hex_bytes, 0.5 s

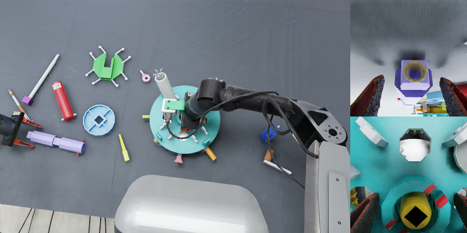R 34 960 260, -26 97 2, 12 1 99, 74. L -449 1000 208, 56 81 -14, 24 0 97, 56. Camera 1027, 0 96 26, 100 0 0

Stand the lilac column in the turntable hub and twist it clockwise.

80080080080080080019C7FA801844800800800510
